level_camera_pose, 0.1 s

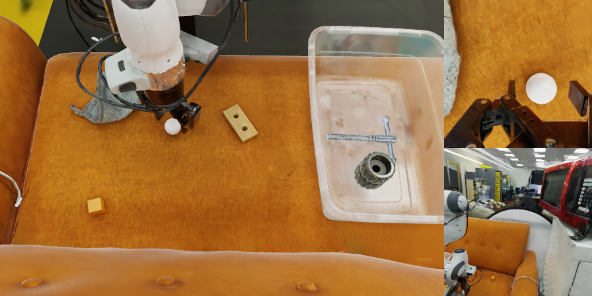R -107 640 391, 0 100 1, 87 0 -50, 62. Camera 675, 0 89 45, 100 0 0
R473660348500600501587500450062

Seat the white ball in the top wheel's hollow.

R473662347500600500586500450058
